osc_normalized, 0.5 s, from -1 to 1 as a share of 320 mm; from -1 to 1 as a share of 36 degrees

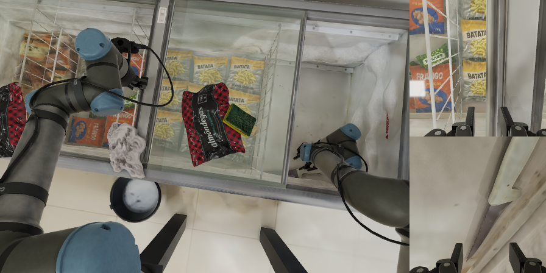R 503 -308 84, -50 38 -78, -84 -44 32, 54. L 678 412 512, -1 -1 -100, 0 -100 1, 30. Camera 462 83 1343, 9 7 -99, 14 -99 -6

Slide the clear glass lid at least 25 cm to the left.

[0.000, 0.000, 0.000, 0.000, 0.000, 0.000, -0.22, 0.000, 0.002, -0.014, 0.000, 0.000, 0.000, 0.32]
